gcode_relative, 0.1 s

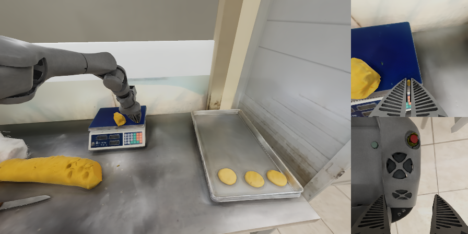R -23 -230 -401, -2 0 -100, 0 -100 0, 119. L 723 244 139, 38 -3 -93, -7 -100 0, 8. Base. Camera 56 23 648, 81 -1 -59, -1 -100 0

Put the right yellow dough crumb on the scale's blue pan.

T1 G91 G1 X0.0 Y0.0 Z0.0 A0.0 B0.0 C0.0 S119.2
T2 G91 G1 X0.1 Y-0.3 Z-0.5 A0.0 B0.0 C0.0 S8.5
